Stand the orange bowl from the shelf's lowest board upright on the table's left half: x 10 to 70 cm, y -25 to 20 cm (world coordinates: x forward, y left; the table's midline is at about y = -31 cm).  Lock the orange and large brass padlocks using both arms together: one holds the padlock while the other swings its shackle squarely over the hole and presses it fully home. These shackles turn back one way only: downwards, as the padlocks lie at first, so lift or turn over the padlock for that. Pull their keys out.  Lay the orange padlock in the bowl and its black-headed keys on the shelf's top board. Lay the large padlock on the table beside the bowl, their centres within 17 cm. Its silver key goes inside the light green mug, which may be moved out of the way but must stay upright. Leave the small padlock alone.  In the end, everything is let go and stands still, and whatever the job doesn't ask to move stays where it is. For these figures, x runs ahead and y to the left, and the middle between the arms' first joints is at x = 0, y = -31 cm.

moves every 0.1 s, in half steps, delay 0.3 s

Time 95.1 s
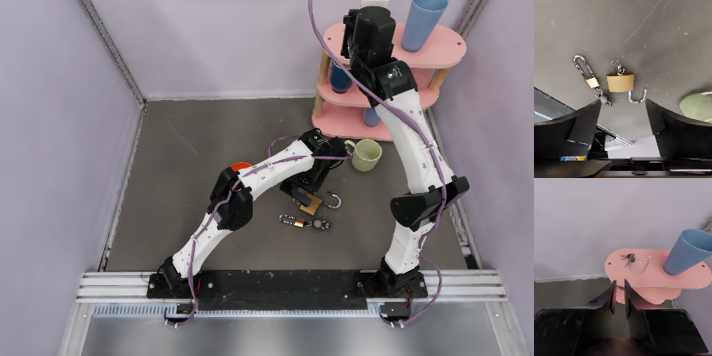C560 R546617419509511599600500491016 L522716358486598511550497586087

R497512506 L507520471491500505500
R500506502 L504516474491500505500
L501510478491500503500
L499504482493500503500
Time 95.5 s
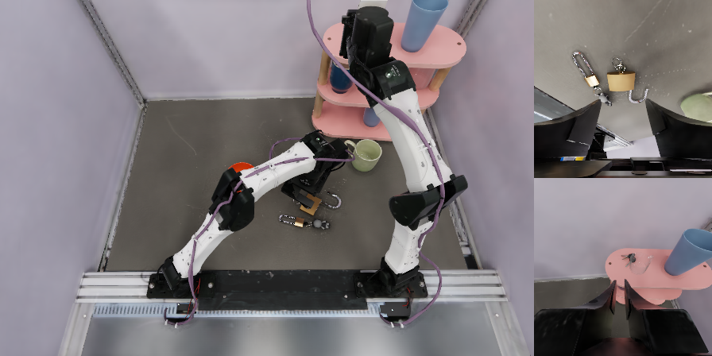C560 R545618420509512599600499491016 L524717357486598511549498587087

L497504481493500503500
L497504481493500503500
L495504481493502503500
L495504483493502503500
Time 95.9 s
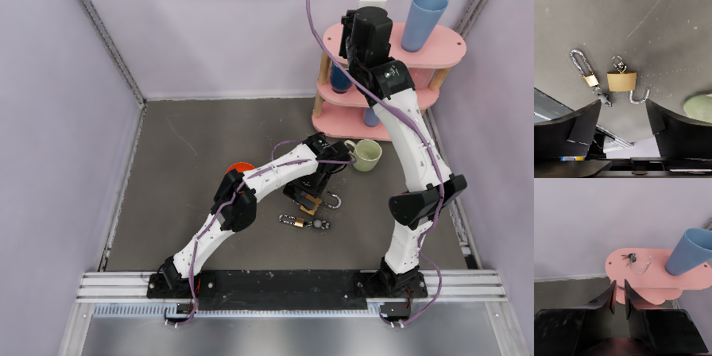C560 R545619420509512599600499491016 L524719356485598510549498587087

L494504485493502503500
L492504489495500503500
L491504493
L493504495
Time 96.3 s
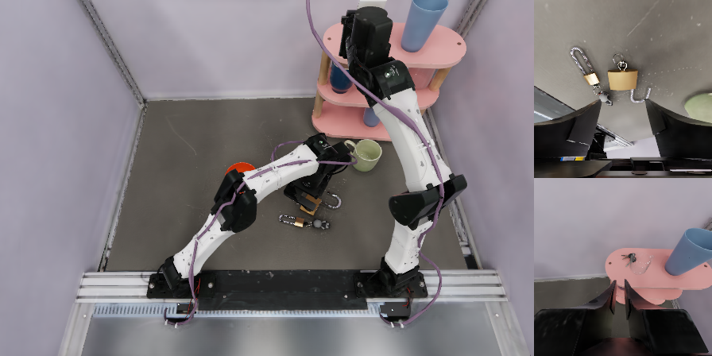C560 R545619420509512599600499491016 L525718355486599509549499587087

L494502497
hold
L500496502
hold
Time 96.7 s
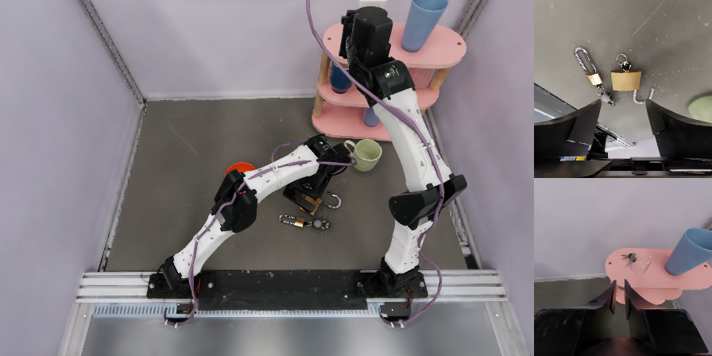C560 R545619420509512599600499491016 L524719354484598507549501587087

hold
L500496502
L500496502
L500496502
L500496502
L502496502
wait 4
R500504490503496496507 L504508503500500500500
R499508482504492490507 L506520503
R496518461507484481511 L509544506496500499500
R495506439517476472507 L513566506
R494490420527468468511 L511580506
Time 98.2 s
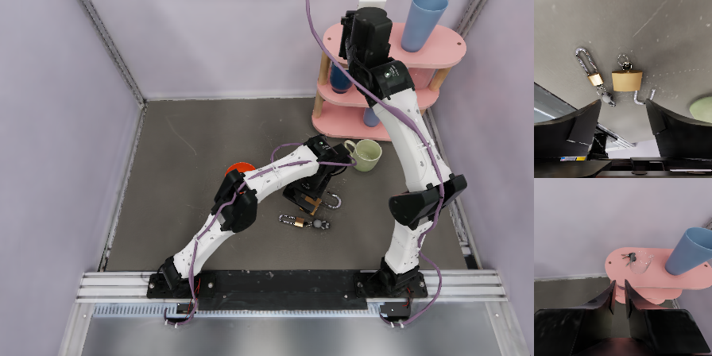C560 R545621420509514599600498492020 L524719354484598507549502587087

R489474413534462465507 L509590506
R486470419536462465512 L509580506
R484476433534464467508 L511566508
R483486451527470472506 L511552508
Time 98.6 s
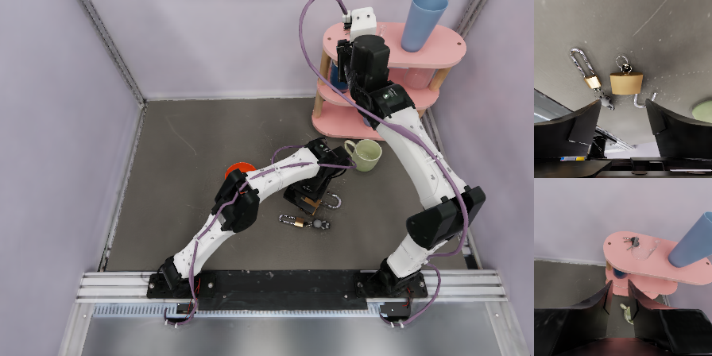C560 R545632412500516599599483502032 L524724354484598507549502587087

R482492461522474475507 L507544507
R483494467520476477507 L503540505
R485496467517478480505 L502538502
R489494468517482484500 L502538502
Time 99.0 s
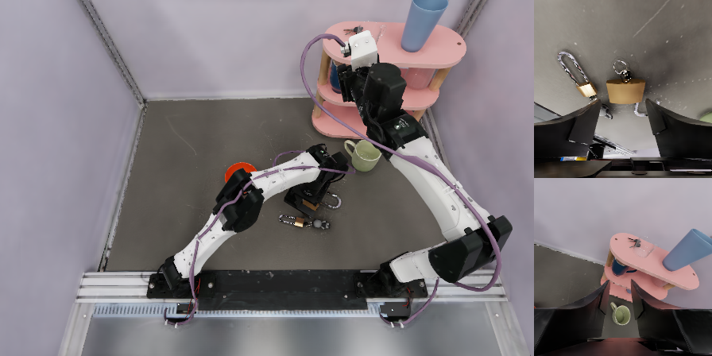C560 R545632401487507599594468514042 L525730354484599507549502587087

R490488472516484488500 L500536500
R491488478514488490500 L500536500
R489490480512488490500 L498534500
R491496480511490492500 L498532500
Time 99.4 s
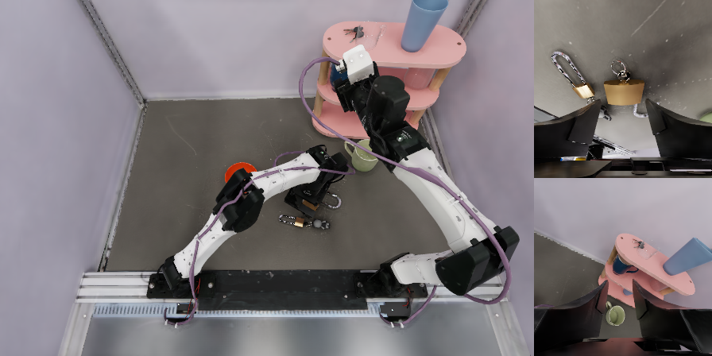C560 R544634397479505598589459521048 L526731354485599507549501587087

R492500476509488491500 L498532500
R493496481509490493500 L498532500
R492490485511492496500 L498528500
R493488491509494497500 L500518500
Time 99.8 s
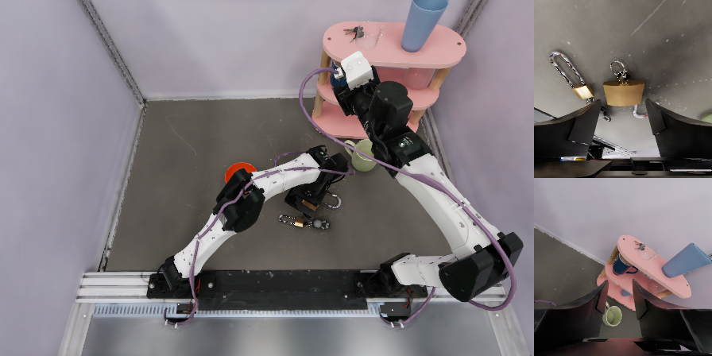C560 R543635395475504597586454524048 L526732354485599507549501587087

R493494493508496499500 L500510500
R495494495506496499500 L500510500
R495492493506496501500 L500510500
R497492495506498501500 L500510500
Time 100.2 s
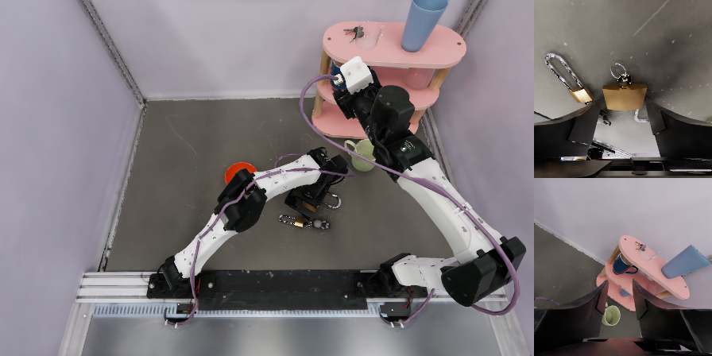C560 R543635393473503596584452525048 L526734354484599506549502587087

R497490495 L500510500
R498494498 L500510500
L500510500
L500510500
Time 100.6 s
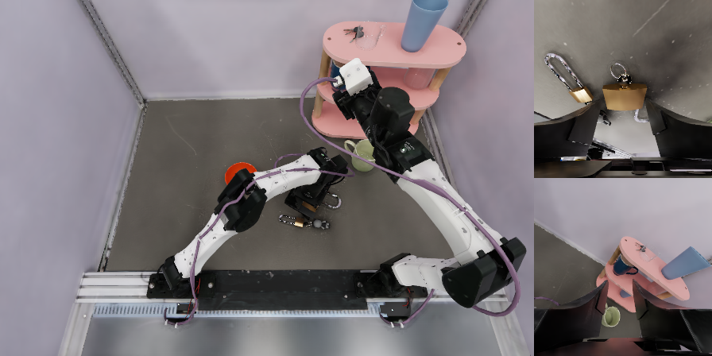C560 R543634393472502596584451525048 L526734354484599506549502587087

R502504500 L500510500
R502504500 L500510500
L500510500
L500510500
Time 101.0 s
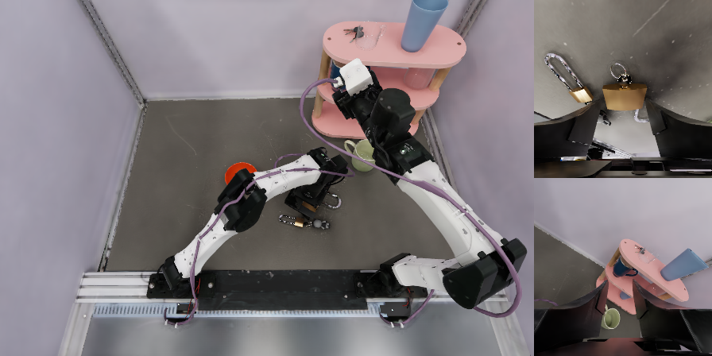C560 R542633392472500596584451525048 L526734354484599506549502587087

L500510500
L500510500
L500510500498500500460
L500510500498500500460
L498510500498500502460
L494510497497500504460
L494510497497500504460
L494508497497500504460
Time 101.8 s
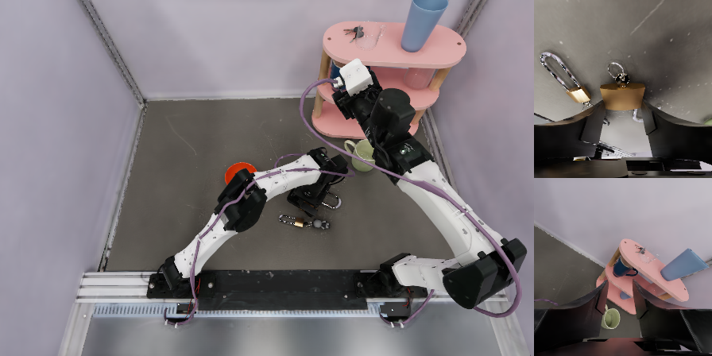C560 R542634392472500596584451525048 L526735355485599507549501587066

R495506495501496496500 L494502497
R489512490501492492500 L494496497
R477524478505486481500 L494478497
R463526466510478473500 L492458497496500501490
R450528456515470466500 L484432498494500497490
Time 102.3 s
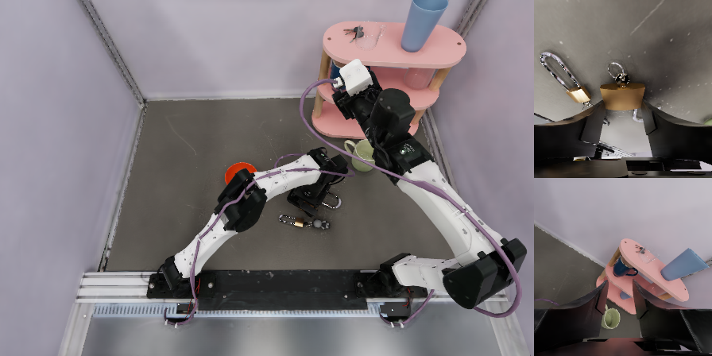C560 R542634392471500596583451525048 L526735355485599507549501587066

R447524453520468463500 L478408497493502493490
R450518458522468463500 L462386500494500489490
R452516460522470463500 L447364504497500483490
R460510469521474471500 L448358506501500480490
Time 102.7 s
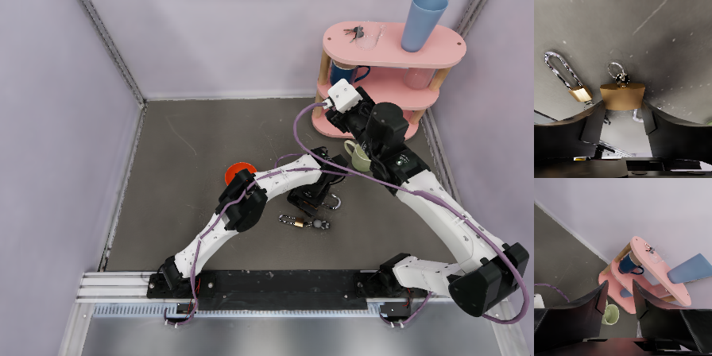C560 R538642387462505592573441533048 L526734354484599505549504587066

R462510472518476473500 L444348507504500476490
R464510472518478475500 L444350507506502473490
R462510472518478475500 L441364503506502475490
R461514467516476474500 L433372504504502474490
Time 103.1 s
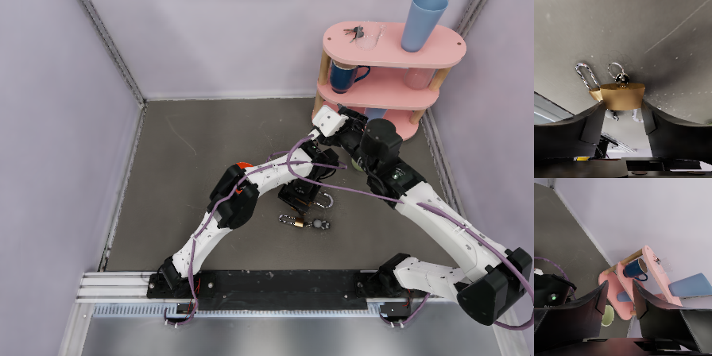C560 R531648380450507586557427538048 L518728353484599498548509587066

R461516467517476472500 L434374508506502473490
R462516470516476474500 L436380506506502473490
R463520468517476472500 L430390505507502471490
R463524468515476472500 L425402500505502468490
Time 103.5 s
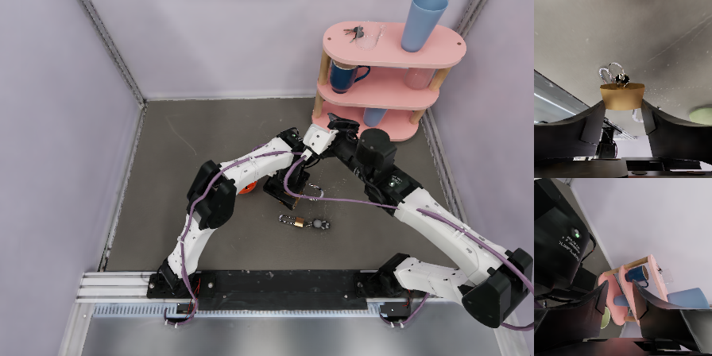C560 R526652376442509581542419540048 L508716354490599496548508587066

R463524468515476472500 L423412498505504466490
R463524468513476472500 L423420502506504464490
R465530468511478469500 L426422505508504463490
R465534466511478469500 L431428503508504463490
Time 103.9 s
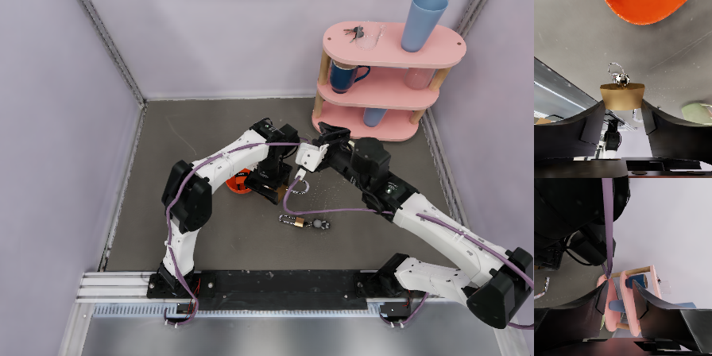C560 R521655371434513574527412539048 L495709354497600493547508588066

R463540464511476467500 L429430503508504463490
R463544464510476465500 L429432501510506463490
R467540466509478469500 L439434501510508465490
R461544464512474465500 L452438498511508467490
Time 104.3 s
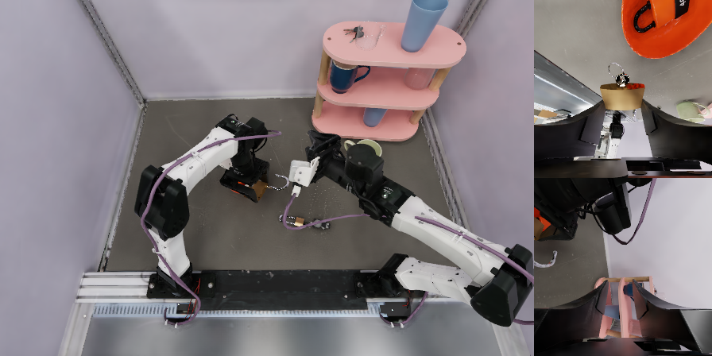C560 R516659366428517567511407535048 L481705354506599490545506589066

R458552459512472461500 L466440497511508471490
R451560454511468455500 L485446492510508475490
R447566451511468453500 L499448492511508480490
R449570462511470455500 L507450491511506481490
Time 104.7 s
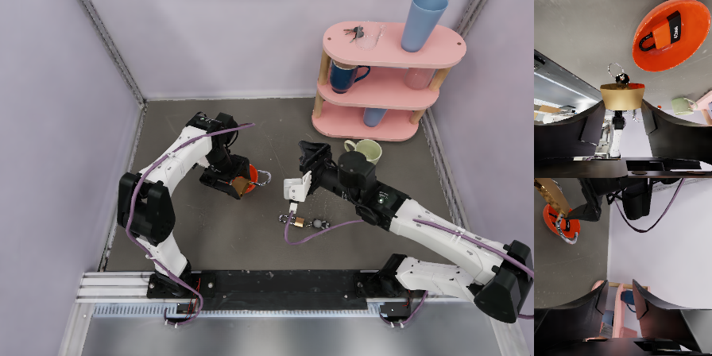C560 R511663360424524560494405530048 L469702356516598488544504590066

R454564472510476461500 L511450492511504483490
R466550485509484469500 L509450493510502485490
R470542495505490479500 L509450493512502486490
R475534504504494485500 L507454495510502487490
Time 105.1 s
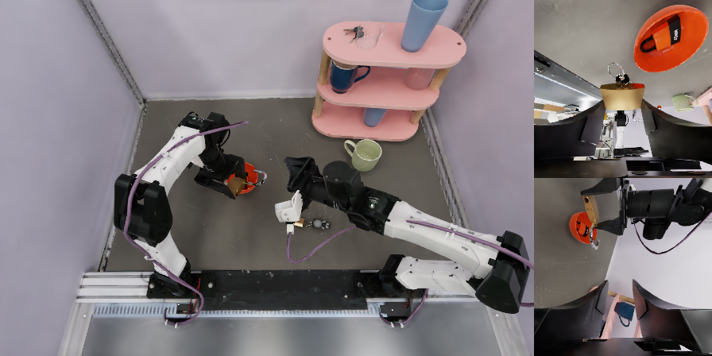C560 R503671353420535549472406522048 L467702355519597488546502589066

R480528511502498490500 L507464497507500491490
R480522513503500494500 L504480501505500495490
R480514513 L503492507
R482506511 L502496510
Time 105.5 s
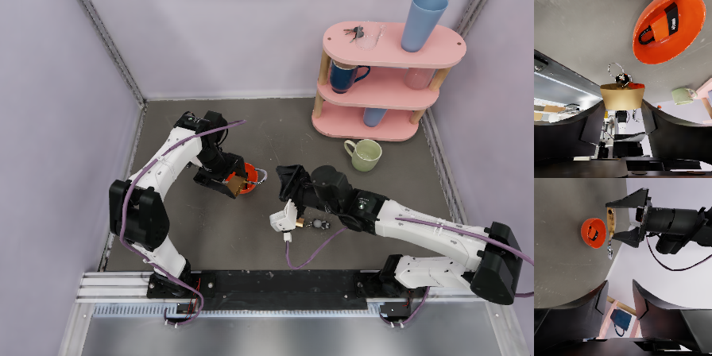C560 R499677351421543544461410517048 L468698354524597491547497588066

R482506511 L502498510
R482510511 L501500508
R482512513 L501502506
R484512512 L499502504
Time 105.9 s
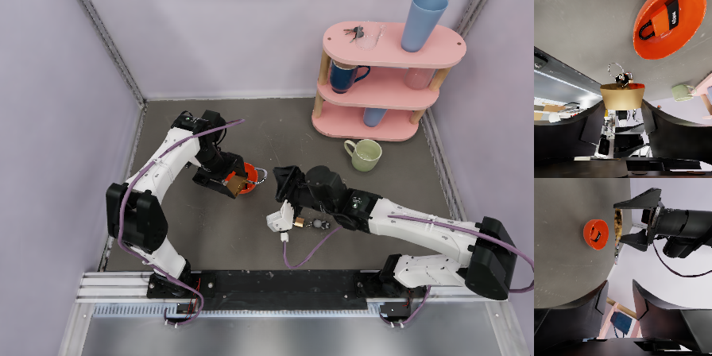C560 R497679352421544544459410517048 L468696354525596491547496588066

R489506508 L499502504
R493502507 L499502504
R493502505 L499502504
R493504505
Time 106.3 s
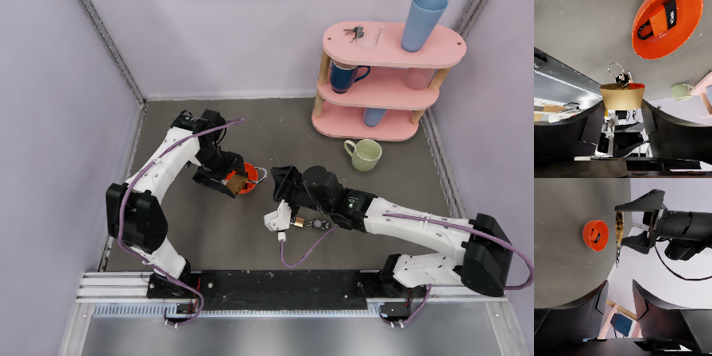C560 R495681353421544544459410517048 L468696354525596492547495588066

R493504505
R495504505
R497504504
hold
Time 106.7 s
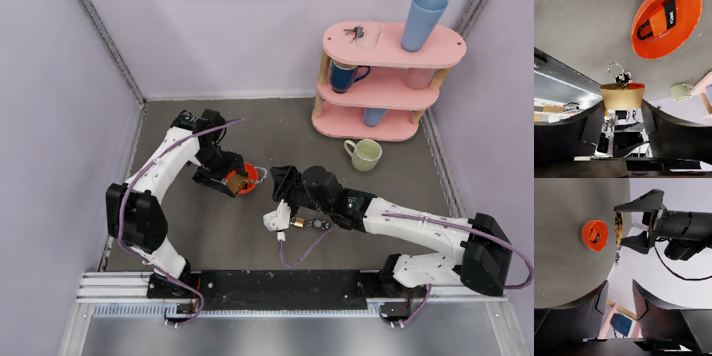C560 R495680353421543544460410516048 L468695354525596492547495588066

hold
hold
hold
hold
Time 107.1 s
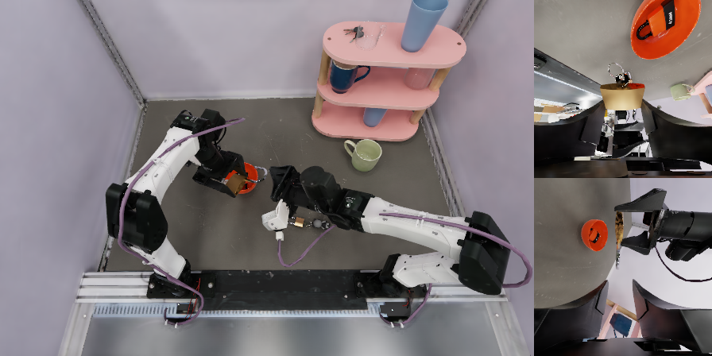C560 R495681354422543545459410516048 L468695354525596492547495588066

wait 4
R494508501
R488516502497502504500
R474526508497504506496
R463532514499506508500
R458526522499506508484
R459516526500506510487
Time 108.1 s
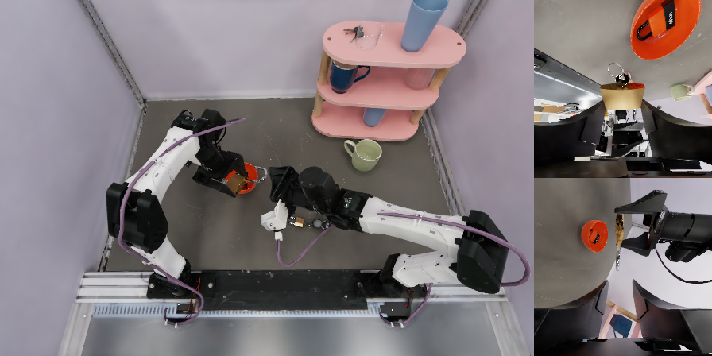C560 R493682354422544545459410516048 L468696354525596492547495588066

R468500525500504510485
R474486522500504510494
R483480516500504510495
R488478512499504508500 L502498498
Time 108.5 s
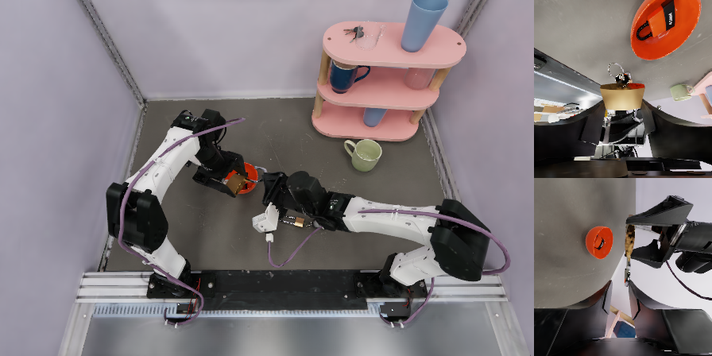C560 R488690356423545545458411517032 L468696354525596492547495588066

R493476509499504508500 L502498498
R494476509499502508500 L502498498
R494476509499502506500 L502498498
R494476509499502506500 L502498498
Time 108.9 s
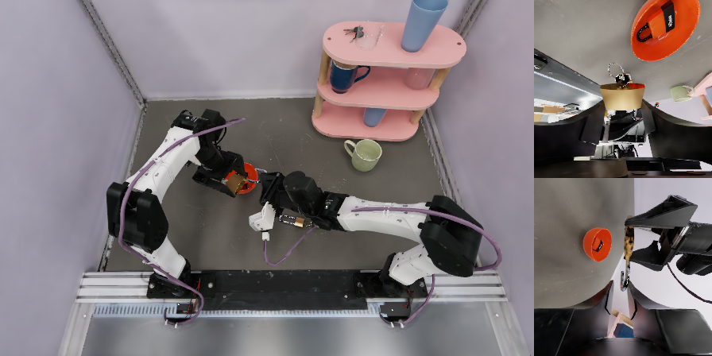C560 R486691357422543545460410517027 L467696354524597492547496588066

R493478507499502506474 L502498498
R495486505499502504474 L502498498
R500496502500500502483 L503498496
R500496502500500502494 L503498496
R498496502500500500494 L503498496
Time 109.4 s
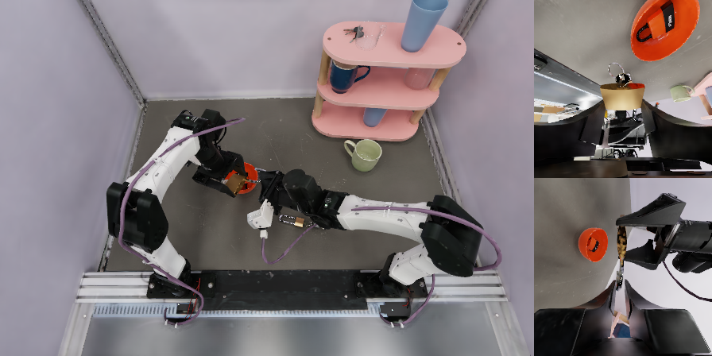C560 R485689357421542546462409517013 L467696355525597492547495588066

R498496500500500500494 L503498496
R509490493 L503500496
R520486489
R520486489491506509494 L500496498
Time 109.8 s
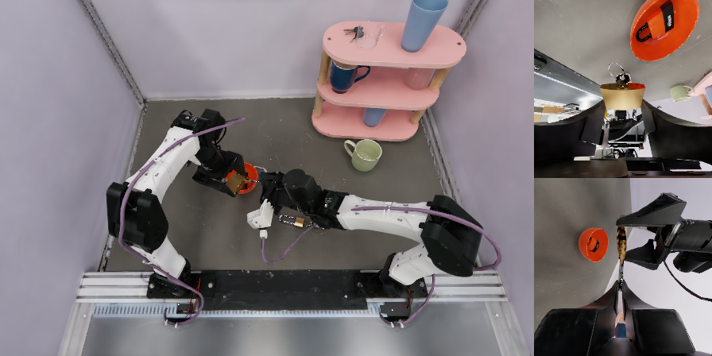C560 R485689357422542546462409518008 L468696355525597492547495588066

R518488489479510515494 L498494498
R514490490457522528494 L494490501
R511490492440530537494 L491488505
R511490492419542550494 L490482511
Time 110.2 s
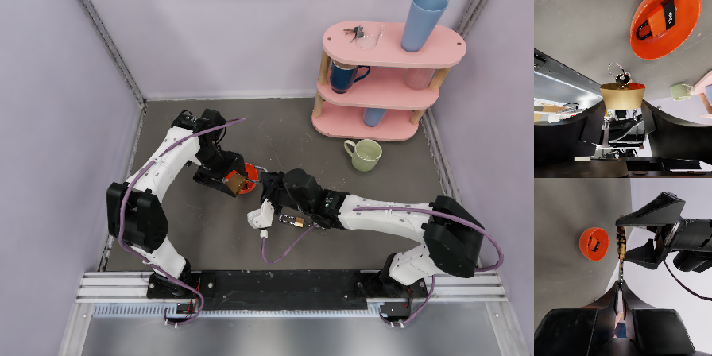C560 R486688357422542546463409520008 L468696354526596492547495588066

R509490493404548560494 L492480515
R511494494390556568494 L493482519
R511498494379560572494 L497486522
R511502492373562573494 L501494522493496503490
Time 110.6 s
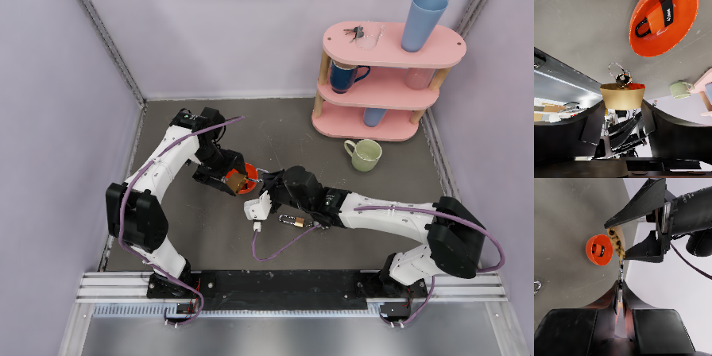C560 R486687357422541546483414548008 L468693355526596492548494588066

R510504489371562575494 L501498522491496503490
R508506489369562575494 L503504523491496505490
R506508489369562575494 L504510525493496505490
R504508488367562576494 L504516523495494505490
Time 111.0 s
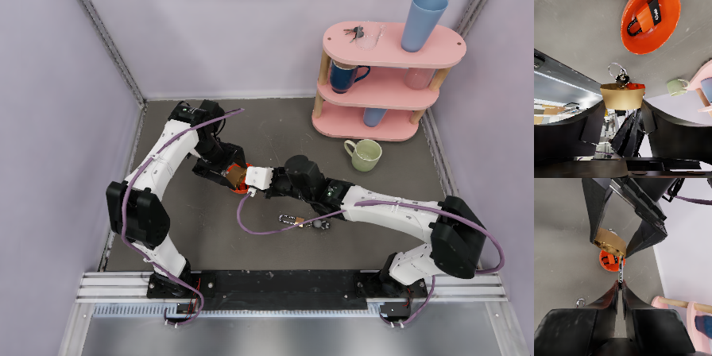C560 R486686357421540547526451583008 L469690358527596494549492587066

R504508488367560576494 L506520523495494507490
R504508488371558573494 L507524521495494507490
R504508490382554567494 L507526521497496508490
R504510488409542550494 L501526516497496508490
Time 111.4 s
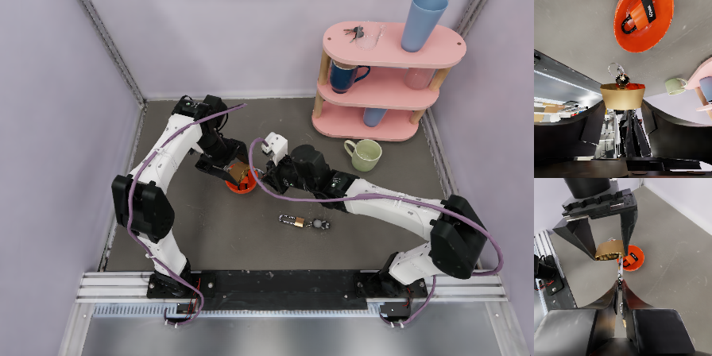C560 R486685357422539548558518580008 L471689361528596493549492587066

R504512488418538548494 L500530514496496510490
R505512493420538546494 L500532514498494510490
R507514493426534543494 L502532514498494510490
R507514493433530538494 L500532514498494510490
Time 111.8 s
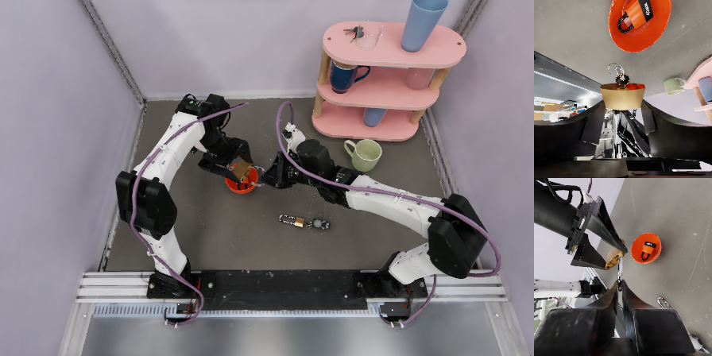C560 R486684357422541548560569541008 L472690362529595492548493587066

R507516491449522530494 L498532512498494510490
R507518491458518522494 L499532508496494510490
R508518489472510514494 L497530508496494510490
R508518489483504507494 L497530508496494510490
